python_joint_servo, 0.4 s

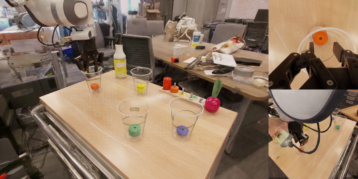R joints 25 22 0 -112 -1 136 117, 562 263 86, 1 0 -100, 100 -2 1, 42. Camera 216 -332 355, 64 61 -47, 68 -73 -2
arm.servo_j([0.444, 0.392, -0.007, -1.954, -0.011, 2.378, 2.050])
arm.gripper.move(0.042)

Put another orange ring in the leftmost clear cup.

arm.servo_j([0.415, 0.319, -0.022, -1.886, -0.005, 2.230, 2.001])
